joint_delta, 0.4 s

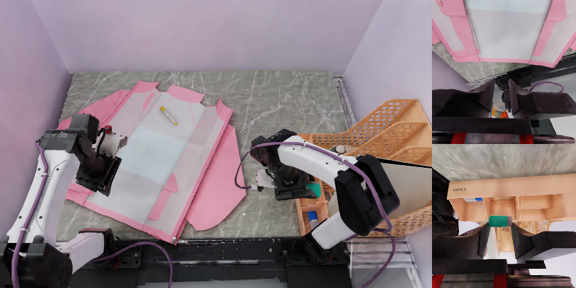R joints 35 88 54 -77 23 -46, 169 -297 103, -6 -50 -86, 100 -9 -1, 51. L joints -1 64 59 -78 3 18, 153 304 155, 14 -6 -99, -34 -94 1, 34. Camera -177 8 937, 52 -3 -86, -2 -100 2

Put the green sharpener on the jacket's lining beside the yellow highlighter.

R541514606447417568475 L500500500500500500499
